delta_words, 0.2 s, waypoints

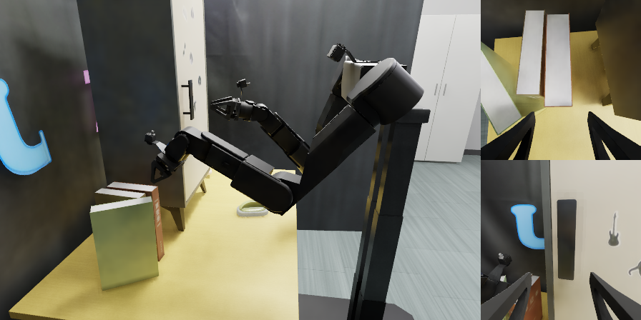R -95 191 1088, -98 -17 -6, -6 0 100, 63. L -260 385 903, -60 79 14, 24 1 97, 57. Camera 698, 0 34 94, 100 0 0

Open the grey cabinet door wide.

R left 5 near 1 cw 2 open 1 L left 2 down 7 tipright 1 open 1
